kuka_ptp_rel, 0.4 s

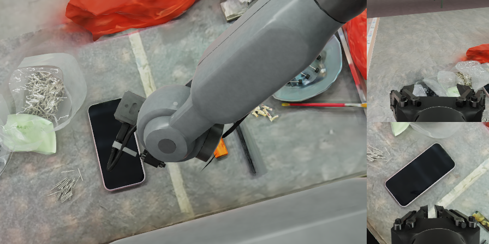R joints 30 72 -107 115 128 -19 41, 281 -17 42, 8 11 -99, 79 -62 0, 16. L joints 117 -70 -71 -136 -24 34 31, 291 331 220, 77 -21 -60, -25 -97 2, 89. Camera 110 -20 1092, 19 -5 -98, -26 -97 0

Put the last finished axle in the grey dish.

R: PTP_REL {A1 1.17, A2 -3.90, A3 -2.43, A4 2.21, A5 -3.37, A6 -0.02, A7 -1.57}
